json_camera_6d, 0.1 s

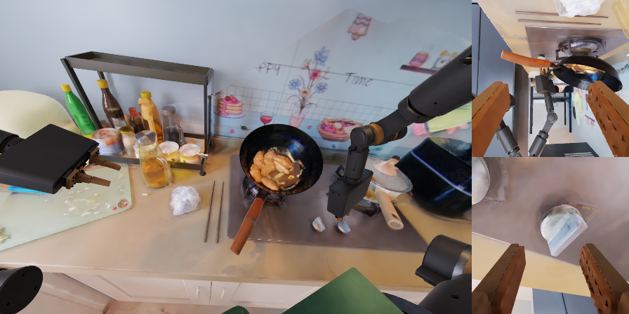R 348 188 518, 19 85 50, 83 -41 38, 30. L -302 41 383, 82 39 42, -8 -65 75, 42. Base. Head -24 42. Camera 513, 12 -75 -64
{"right": {"position": [0.348, 0.188, 0.518], "rotation": [-0.525, -0.345, 0.778, 0.831, -0.406, 0.380], "gripper": 0.030}, "left": {"position": [-0.302, 0.041, 0.383], "rotation": [-0.572, 0.648, 0.503, -0.076, -0.652, 0.754], "gripper": 0.042}, "base": [0.000, 0.000, 0.000], "head": [-0.420, 0.732]}

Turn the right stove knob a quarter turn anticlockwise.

{"right": {"position": [0.367, 0.190, 0.519], "rotation": [-0.598, -0.260, 0.758, 0.762, -0.477, 0.438], "gripper": 0.032}, "left": {"position": [-0.302, 0.041, 0.383], "rotation": [-0.572, 0.648, 0.503, -0.076, -0.652, 0.754], "gripper": 0.042}, "base": [0.000, 0.000, 0.000], "head": [-0.419, 0.734]}
